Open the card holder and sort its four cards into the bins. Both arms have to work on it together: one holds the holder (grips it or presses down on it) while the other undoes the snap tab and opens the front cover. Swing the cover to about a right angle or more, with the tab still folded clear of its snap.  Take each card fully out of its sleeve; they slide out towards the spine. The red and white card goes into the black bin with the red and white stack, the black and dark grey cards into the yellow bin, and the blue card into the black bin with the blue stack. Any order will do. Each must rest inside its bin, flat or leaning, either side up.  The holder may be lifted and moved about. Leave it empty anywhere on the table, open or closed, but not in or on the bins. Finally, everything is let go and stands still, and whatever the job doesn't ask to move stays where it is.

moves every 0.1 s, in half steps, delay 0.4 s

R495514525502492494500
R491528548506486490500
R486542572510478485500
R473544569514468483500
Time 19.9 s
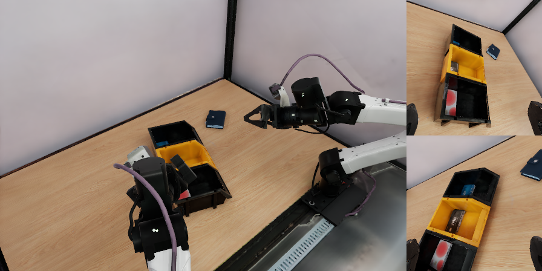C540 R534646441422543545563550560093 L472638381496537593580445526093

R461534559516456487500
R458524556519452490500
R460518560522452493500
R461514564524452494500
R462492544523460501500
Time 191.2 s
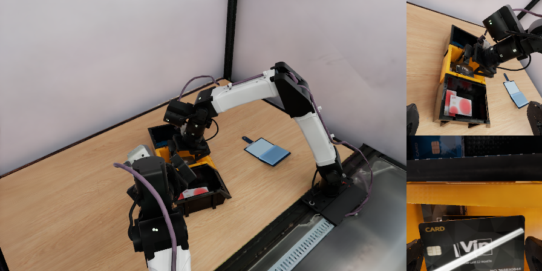C540 R479690440473596510592523533084 L472638381496537593580446525092

R502514507503502497509
R502508504503502497507
hold
hold
hold
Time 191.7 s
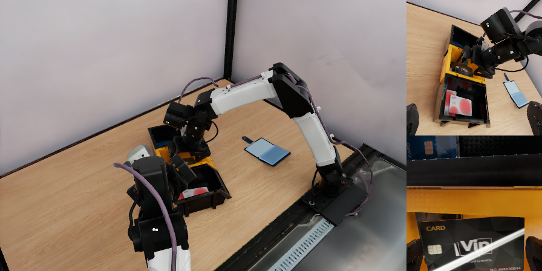C540 R480693441475596511592521533092 L472638381496537593580446525092

hold
hold
hold
hold
hold
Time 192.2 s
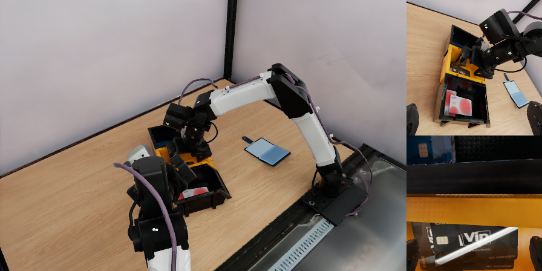C540 R480693441476596512593520532093 L472638381496537593580446525092

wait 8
R497496500
R497496500
R497496500
hold
hold
hold
R503470500
R506440500
R511398499500500503500
R517366496
R525356495
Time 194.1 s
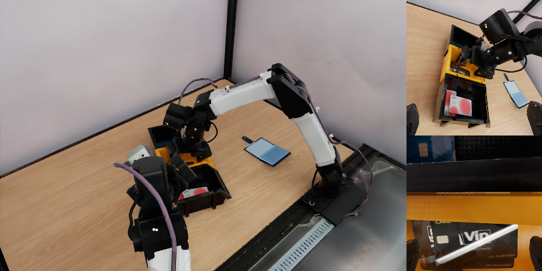C540 R480693441476596512593520532093 L472638381496537593580446525092

R528354495500500506500
R528394495
R528440495
R524474497
R518484497
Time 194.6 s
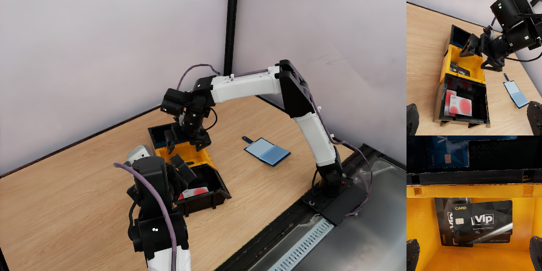C540 R479674442474596512592521532093 L472638381496537593580446525092

R511482499
R508482499
R506482500
R506482500
R504488501
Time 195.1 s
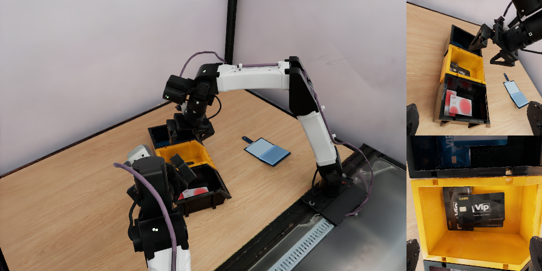C540 R482669441475596512593520532093 L472638381496537593580446525092

R503496500
R503506500
R503512500
R503512500
R503510500
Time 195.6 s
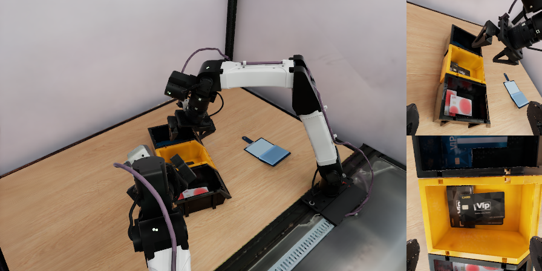C540 R482665441472595513592523532093 L472638381496537593580446525092

R500508500
R498506499
R498506499
R498506499
R498504499
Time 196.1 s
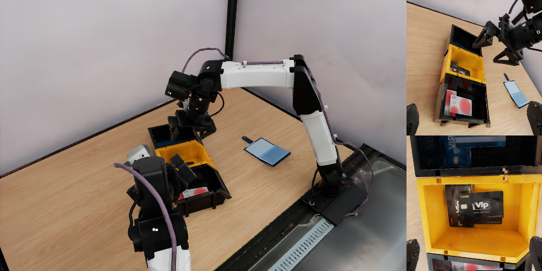C540 R483666441473596512592522532093 L472638381496537593580446525092

R497504500
R497504500
R497504500
R497504500
R497504500
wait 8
R498496499
R498496499
hold
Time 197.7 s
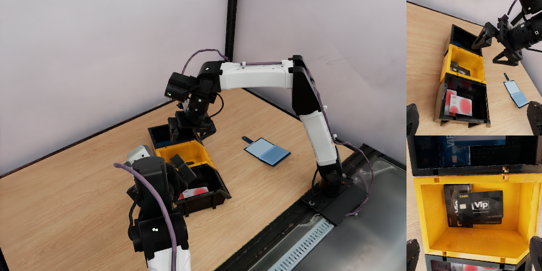C540 R483667441474596512592521532093 L472638381496537593580446525092

done
